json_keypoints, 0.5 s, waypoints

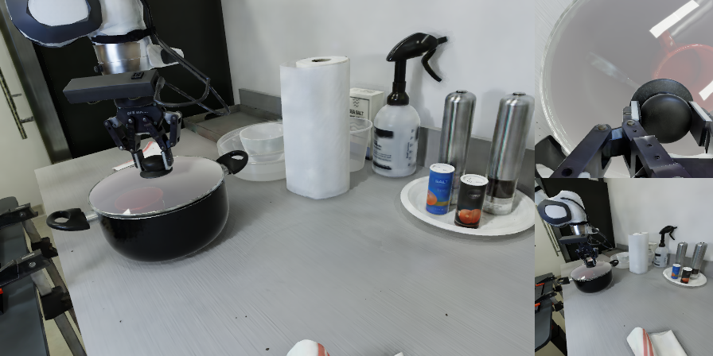R 427 -70 148, 0 0 -100, -75 66 0, 45. Camera 255 -683 384, 51 74 -43, 79 -60 -10
{"arm": {"points": [427.0, -69.0, 268.1, 451.6, -91.2, 148.2, 402.6, -47.9, 148.0]}}

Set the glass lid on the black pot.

{"arm": {"points": [425.4, -69.0, 263.8, 437.0, -78.3, 144.0, 417.7, -61.0, 143.6]}}
